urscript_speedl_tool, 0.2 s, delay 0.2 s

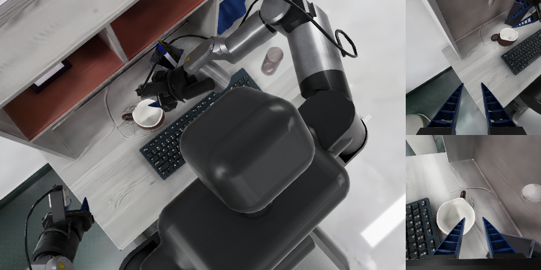R -169 1152 340, -65 75 -5, -28 -18 94, 39. L -345 1047 11, -7 79 61, 99 0 11, 38. Camera 1246, 0 98 19, 100 0 0

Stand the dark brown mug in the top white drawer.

speedl(in_tool([-0.005, 0.003, 0.003, -0.01, -0.01, 0.03]), a=5) # right
rq_move(160) # right
speedl(in_tool([0.000, 0.000, 0.000, 0.00, 0.00, 0.00]), a=5) # left
rq_move(159) # left
